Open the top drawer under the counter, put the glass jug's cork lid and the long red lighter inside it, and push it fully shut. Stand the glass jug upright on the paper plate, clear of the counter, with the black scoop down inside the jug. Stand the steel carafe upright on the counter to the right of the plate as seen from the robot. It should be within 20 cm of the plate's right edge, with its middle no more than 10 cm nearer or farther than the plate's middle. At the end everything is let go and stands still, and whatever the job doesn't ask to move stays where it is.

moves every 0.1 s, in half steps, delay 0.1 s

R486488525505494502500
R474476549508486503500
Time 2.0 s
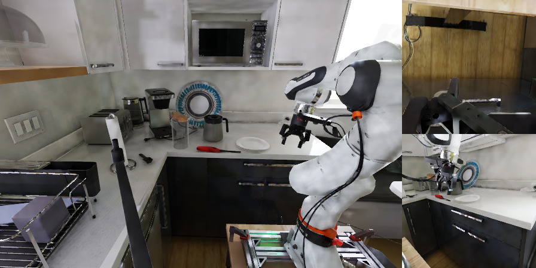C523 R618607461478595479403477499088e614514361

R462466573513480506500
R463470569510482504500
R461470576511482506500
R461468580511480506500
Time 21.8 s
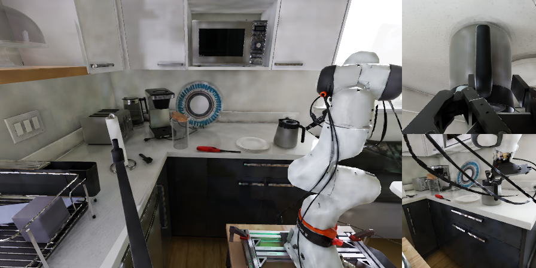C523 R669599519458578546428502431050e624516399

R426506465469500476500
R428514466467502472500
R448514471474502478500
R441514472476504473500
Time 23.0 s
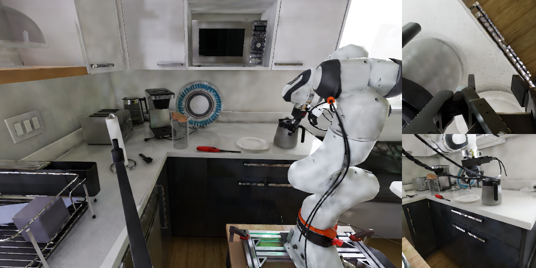C523 R638607507497599517432510427050e612512384

R451542468507508463500
R453546469512508459500
R465538473510506466500
R461544473514506464500
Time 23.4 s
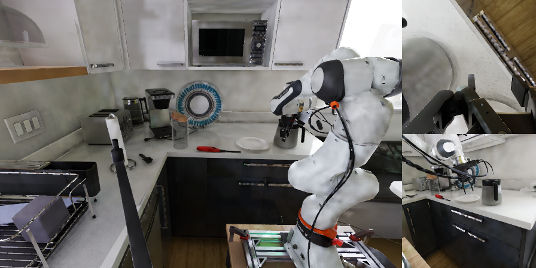C523 R629614504517597520435526428050e607512379

R464548475519506460500
R477536481517508467500
R473544481521508466496
R474546483526506464495
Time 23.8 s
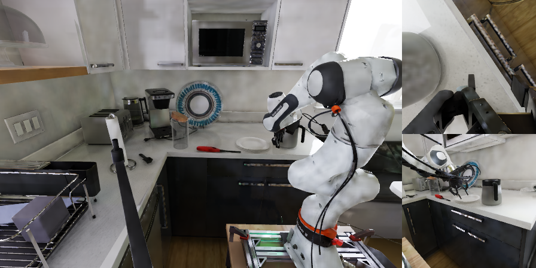C523 R621622501533591526441542431050e603512377

R485532489521506472500
R480540487523506471500
R479540491527506465500
R470550495533504459500
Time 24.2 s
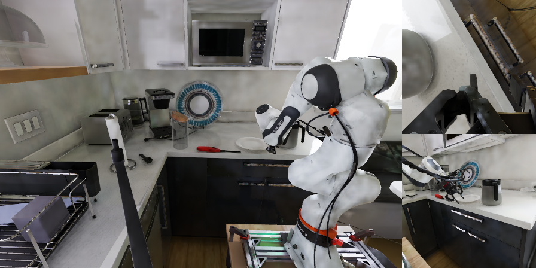C523 R616629497547581535450558435045e598513378

R461560494535504458500
R456564498538504459500
R453564506538504461500
R445566513540504465500
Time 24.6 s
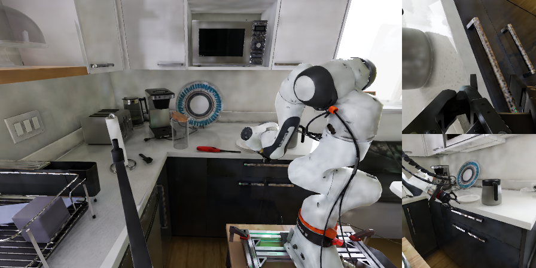C523 R611639492565559547469578445045e596514387

R436572519539502469500
R436584528538502472500
R441600530536504473500
R479600545528506478500
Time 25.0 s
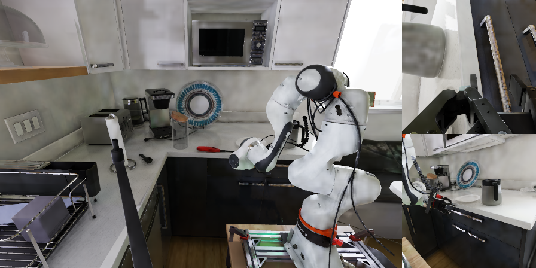C523 R605645490574532559491592461045e606521413

R514590557520508486500
R531564561516510491500
R540534562514510497500
R536514557513508499500
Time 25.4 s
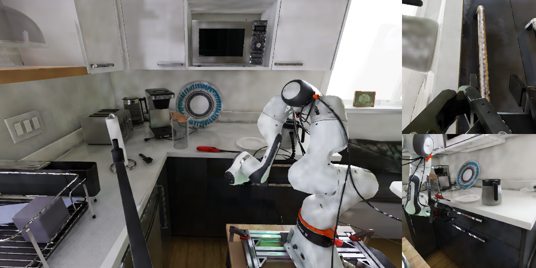C523 R606658495577521560500595467045e608537437

R529502551512504502500
R524498544510504503500
R522500539510504503500
R515502533508504503500
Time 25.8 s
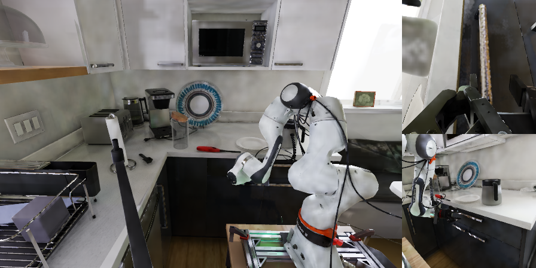C523 R611659499578519560501595469045e609540440

R513504532506502504500
R513506532506502504500
R515506533506504504500
R518506534504504505500
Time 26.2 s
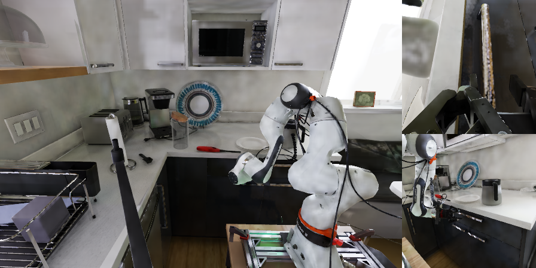C523 R613659500578518560502595470045e610540440

R518508534505504507500
R513506532504504505500
R509504529504502505500
R504504526504502505500
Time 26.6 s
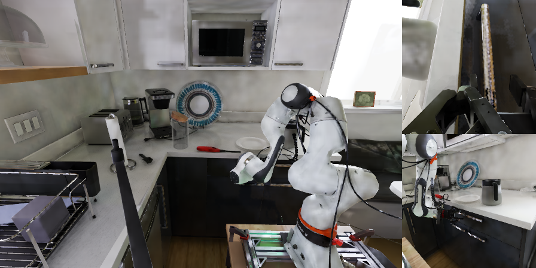C523 R615660502578518560501595470045e611540440

R503504525504502505500
R503502523504502505500
R503502523506502504500
R504502520503504503500
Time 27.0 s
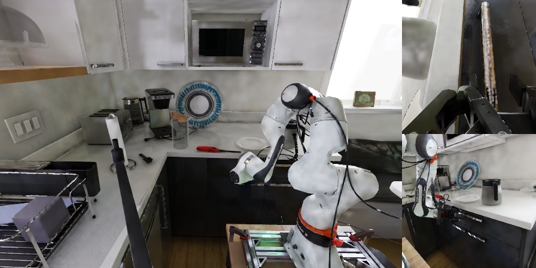C523 R615660503578518560500596471045e611541440

R503504512
R500506506
R498504501
hold
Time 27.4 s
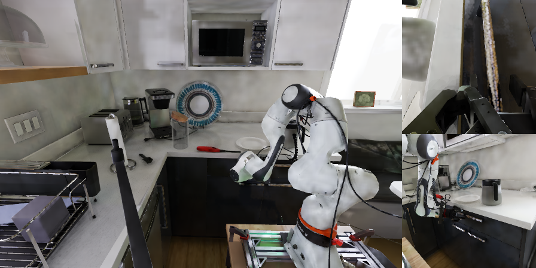C523 R615660505578519559499596472045e612541441

hold
R499496498
R499494498
R499494498
R499494498
R499496498
R499496498
R499496498
R501496497
R501496497
R501496497
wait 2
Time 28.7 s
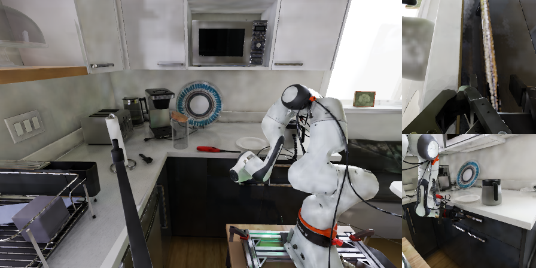C523 R615660505579519559499596472045e612542441

hold
R501498497500500500460
R501498497500500500460
R499498498500500500460
R500498500500500500467
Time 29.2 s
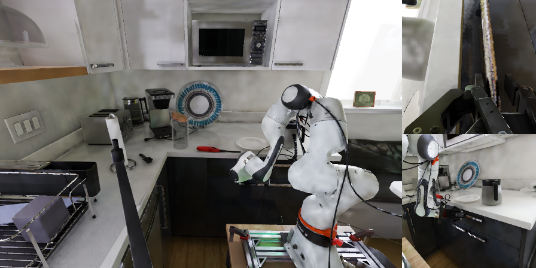C523 R615660505579519559499596472028e612542441

R500498500502500499478
R500500500500500500484
R500500500500500500484
R500500500500500500484
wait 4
R499500481
R500500461
R499500432
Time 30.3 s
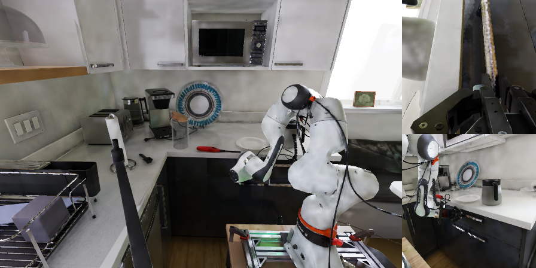C523 R615660505578518559499596472016e612542441

R497500406
R499500399
R497500391
R498500387
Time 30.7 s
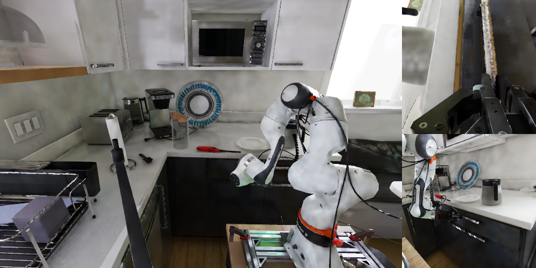C523 R615660496578518560499596472016e610540439

R497500396
R498500393
R498500393
R499500399
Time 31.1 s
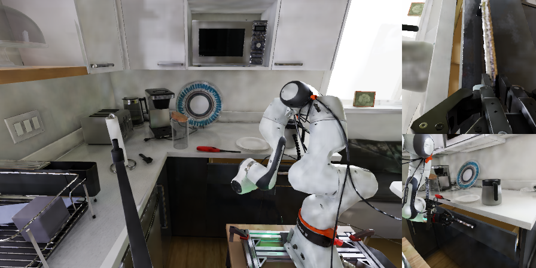C523 R614660481578518560499596472016e607538437

R498500397
R497500400
R497500406
R499500427
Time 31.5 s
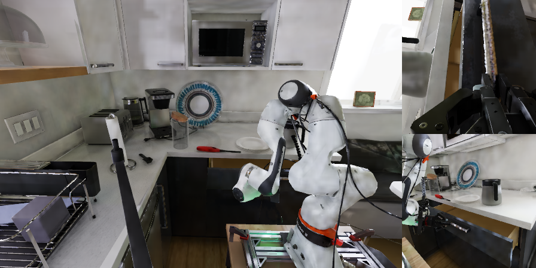C523 R614660468578518560499596472016e603537436

R499500438
R499500449
R499500453
R499500460
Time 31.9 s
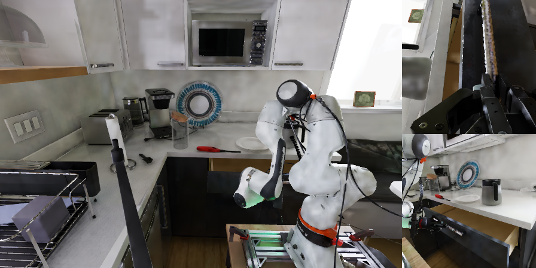C523 R614660460578518560499596472016e600537436

R500500461
R499500464
R499500466
R499500466
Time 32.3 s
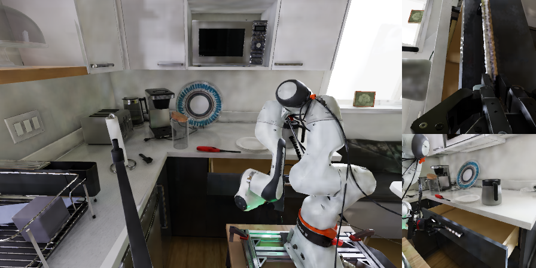C523 R614660456578518560499596472016e599537435

R500500468
R499500470
R499500470
R501500470
R501500470500502500528
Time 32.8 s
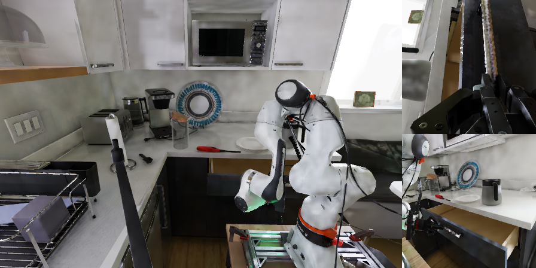C523 R614660455578518560499596472016e598537435

R501500470500502500528
R501500470500502500527
R494500481500502500518
R491504493501502502509
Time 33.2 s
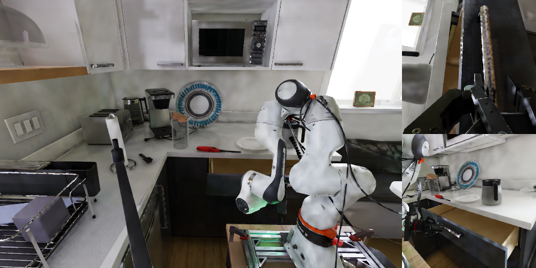C523 R615659452578518560499596472039e598537435

R492504501
R493504505
R495504504
R497504503
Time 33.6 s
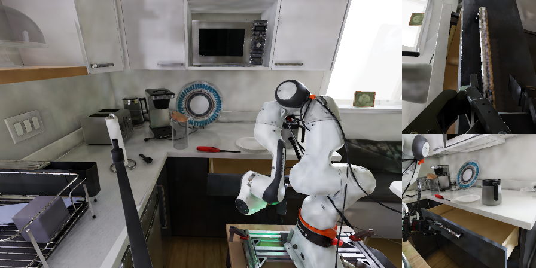C523 R614660451578518560499596472044e598537436

hold
hold
hold
hold
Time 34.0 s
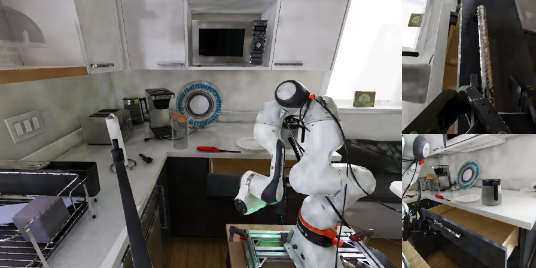C523 R613660451578518560498596473044e598538436

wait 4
R468478491
R434458479
R398428487
R379406499
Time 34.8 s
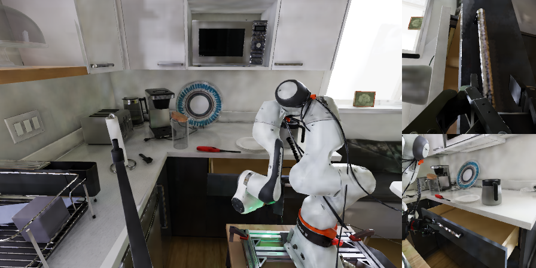C523 R609658448580519557497596472044e597537435

R371394522503490501500
R370390535505488502500
R383404542508486503500
R397422543508486503500
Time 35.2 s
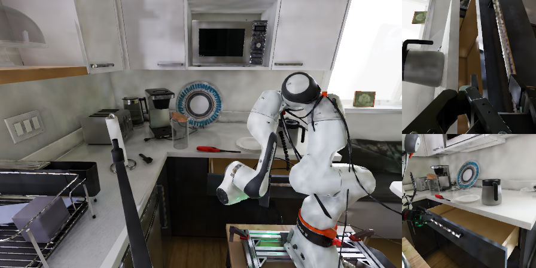C523 R591646450578520559496596473044e594529425

R407436542507486506500
R432456529504488505500
R430460530505488507500
R425460532505486507500
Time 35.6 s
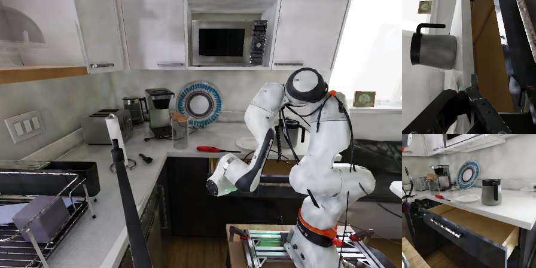C523 R579637455574520564494597476044e592525418

R412456539506484509500
R425462534505484507500
R421458540505482507500
R416458542506482509500
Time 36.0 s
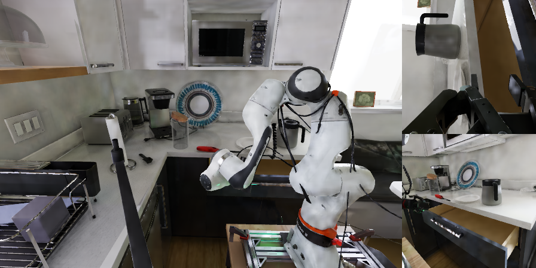C523 R570633458572522566491597478044e591524415

R407452548507480508500
R421460540507482506500
R419458539507482506500
R416458542507480506500
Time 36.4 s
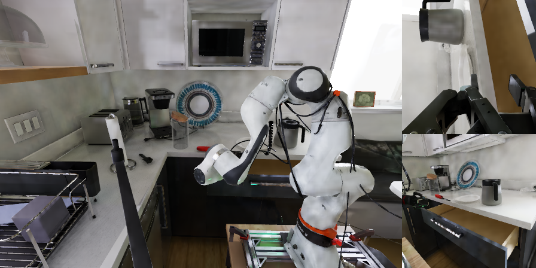C523 R559628463568523570488597480044e591523413

R406452546507480508500
R423460539507482506500
R421460540507484506500
R416458542507482506500
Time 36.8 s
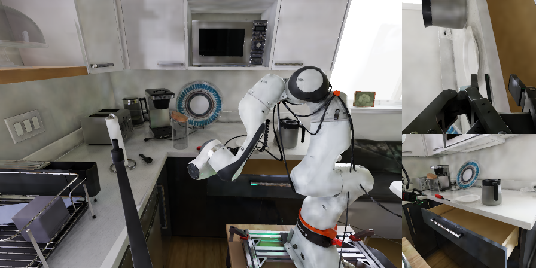C523 R549623467563524574485597482044e589523412

R406454546507480506500
R421464538504482505500
R421464538505484507500
R415464540505482507500
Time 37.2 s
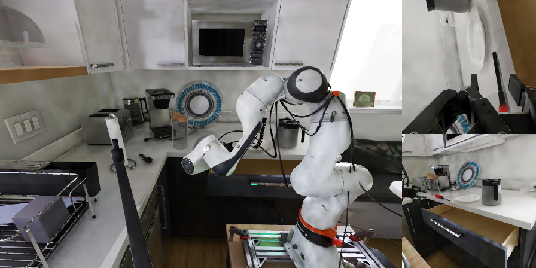C523 R539618472558523578482597484044e588523412

R404460545507482508500
R420468536504484505500
R418472537504484505500
R412470539504484505500
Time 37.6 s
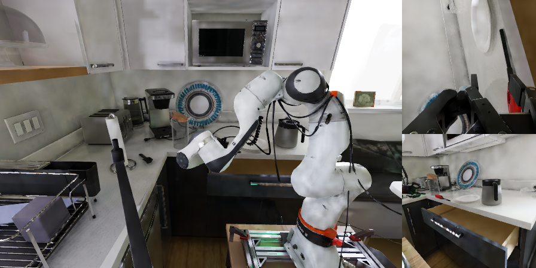C523 R530612477553523581479597486044e587524412

R401466544505482507500
R418474537502484506500
R415474536502484506500
R412472539505484507500
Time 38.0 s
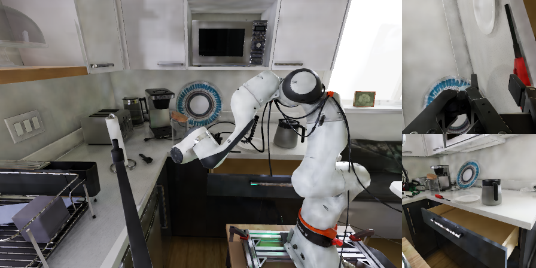C523 R520607482548523584476596488044e585525414

R400466542505482507500
R415474536504484505500
R413472537504484505500
R410470538504484505500
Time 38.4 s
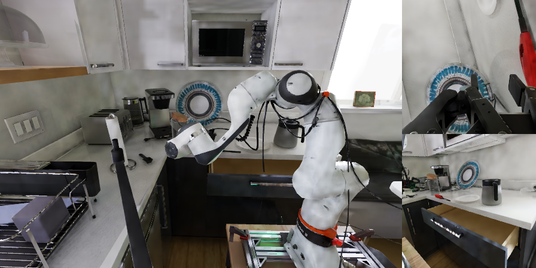C523 R510603486543523587472595489044e582527415

R400464542507482506500
R415472534504484505500
R413472535504484505500
R409470536506484504500
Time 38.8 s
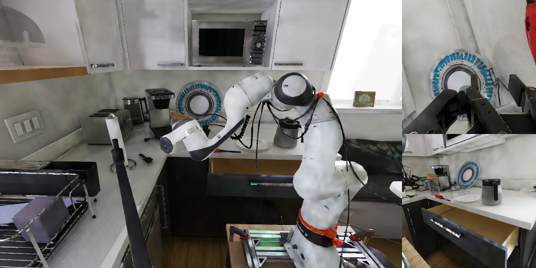C523 R500598491538522590469594490044e580529417

R400464540507482506500
R415472534506484504500
R413470535506484504500
R407468537506484504500
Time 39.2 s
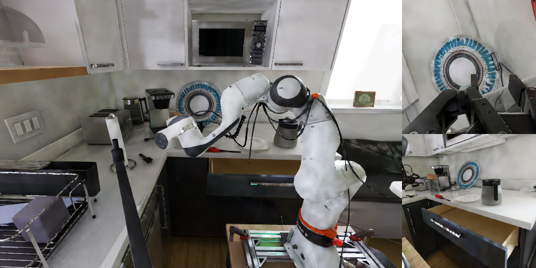C523 R490594495533521592465593491044e577532419

R397462539507482506500
R414470532506484504500
R412470533506484504500
R406466535506484504500
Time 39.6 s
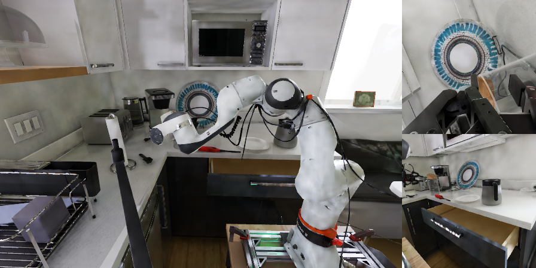C523 R480589500527520594462592491044e573535420

R401462538508484503500
R414468532508486503500
R419474528505486502500
R426478525505486502500
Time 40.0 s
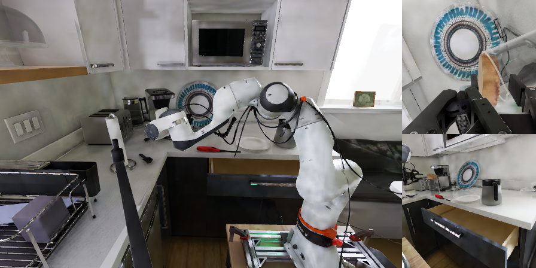C523 R470584505522519596459591492044e569539422

R430476524506488500500
R437478521506488500500
R442480517506490500500
R447484513506490500500
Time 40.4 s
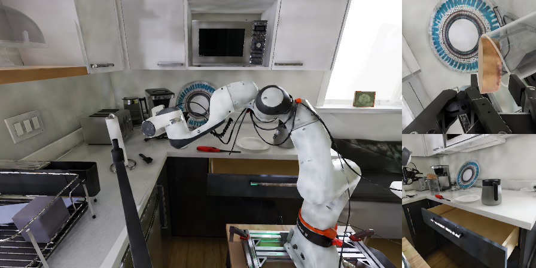C523 R464582508519518597457590491044e566542422

R452484510506490498500
R454484510506490498500
R457484511506490498500
R457484511506490498500
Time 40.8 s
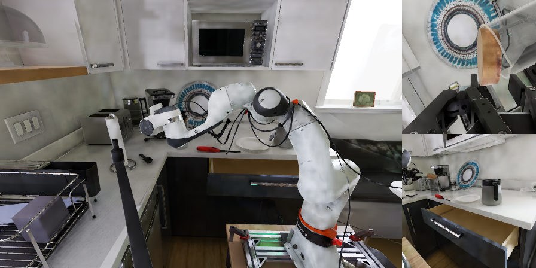C523 R461581509517518597455589491044e565544423

R462486509505490496500
R465488505507492495500
R471490503507492495500
R472490500507492495500
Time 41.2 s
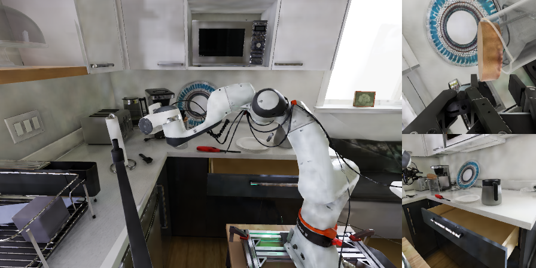C523 R459580510516518597455589491044e564545423

R474490500505492496500
R475490501505492496500
R479492502505494496500
R487496501
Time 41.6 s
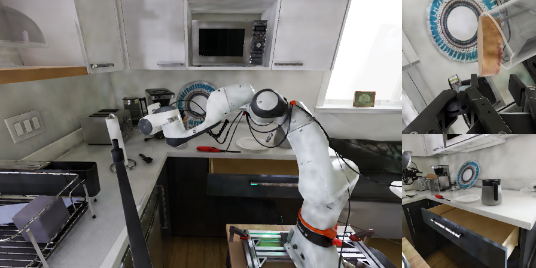C523 R457579510514516598456589491044e563545423

R494500500
hold
hold
hold
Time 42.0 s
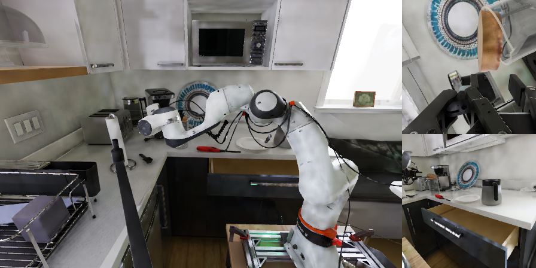C523 R455579510513515598457590492044e562546423

hold
R502508527501500497500
R503516555500500494500
R504518569
R507518571
R506516564
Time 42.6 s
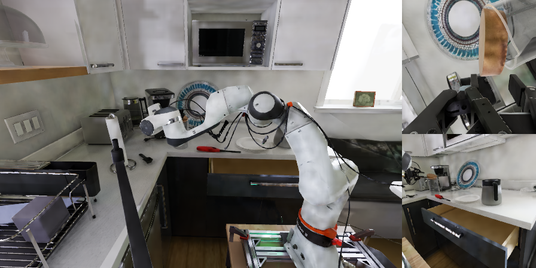C523 R456580517513514598459591492044e562548424

R506512558
R503508546
R503508535
R503506525
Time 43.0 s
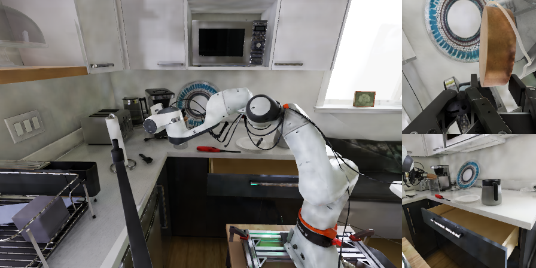C523 R457582525514514598460591493044e561551426

R502506516
R501504513
R502504510
R503504507
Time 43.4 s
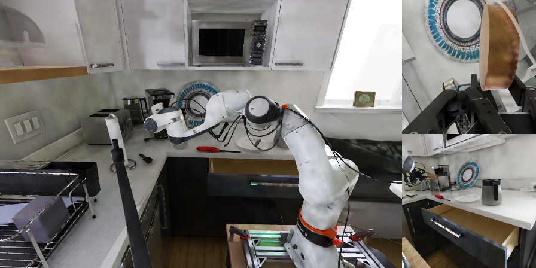C523 R457582528514514598460591492044e561552427

R502504506
R501504504
R501504504
R501504504500500500460
R501502504500500500460
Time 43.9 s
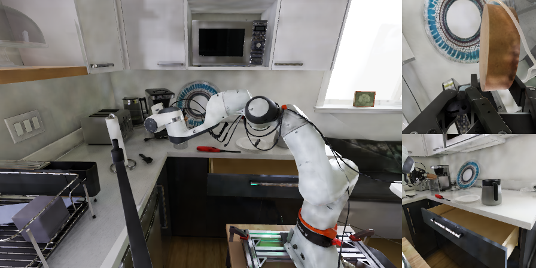C523 R457582528514514598460591492042e561552427

R501502504500500500460
R503500503501500502468
R503500503501500502469
R503500503501500502469
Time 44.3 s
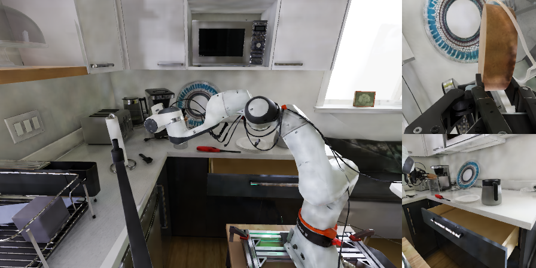C523 R457582528514514598460591492032e561552427

hold
hold
hold
hold
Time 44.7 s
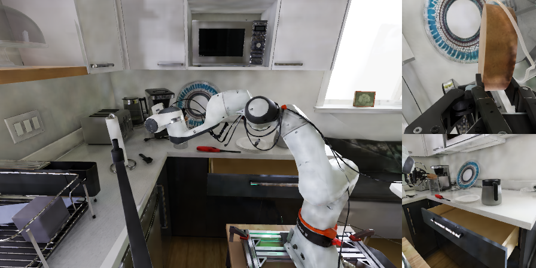C523 R457582529514514598460591492032e561552427

R501474497
R501446497
R501420497
R501400497
R502422495
R501452491
